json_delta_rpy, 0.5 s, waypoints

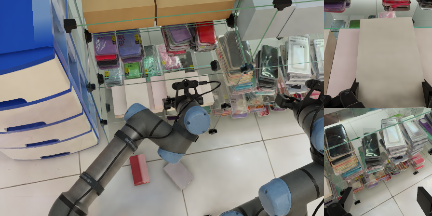R 317 -504 663, 60 -29 -75, -44 -90 0, 88. L 483 -189 423, 62 0 -78, 0 -100 0, 75. Camera -3 -5 1527, 38 -10 -92, -16 -99 4

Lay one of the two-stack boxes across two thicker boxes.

{"right": {"position": {"x": -0.2, "y": -0.1, "z": 0.3}}, "left": {"position": {"x": 13.6, "y": -0.1, "z": -7.5}, "rotation": {"roll": 0.0, "pitch": -0.1, "yaw": 0.0}, "grip": 1.00}}
